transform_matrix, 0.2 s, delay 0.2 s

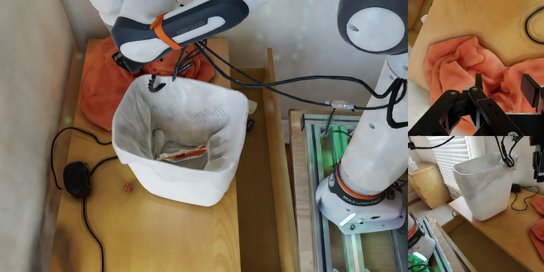R 513 -232 230, -14 -19 -97, 77 60 -22, 51. Camera 332 433 1022, 4 -51 -86, -100 -7 0
matrix: -0.628 0.766 -0.137 0.513 0.776 0.602 -0.187 -0.232 -0.061 -0.224 -0.973 0.230; gripper: 0.051

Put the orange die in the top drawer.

matrix: -0.550 0.822 -0.148 0.572 0.828 0.513 -0.226 -0.184 -0.110 -0.247 -0.963 0.234
